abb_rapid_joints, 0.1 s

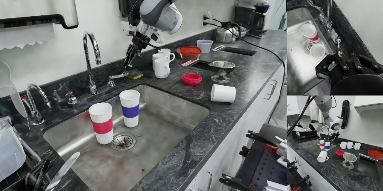R joints -37 39 38 -99 5 150 106, 755 3 105, 35 37 -86, 84 -54 11, 40. Camera 133 572 410, 59 -65 -49, -75 -66 -2
MoveAbsJ [-37.1,39.1,38.1,-98.5,5.5,149.7,105.8], vmax, fine, tool0;
g_MoveTo 39.6;

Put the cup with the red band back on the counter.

MoveAbsJ [-40.8,30.3,40.8,-106.5,6.0,147.3,104.4], vmax, fine, tool0;
g_MoveTo 39.9;
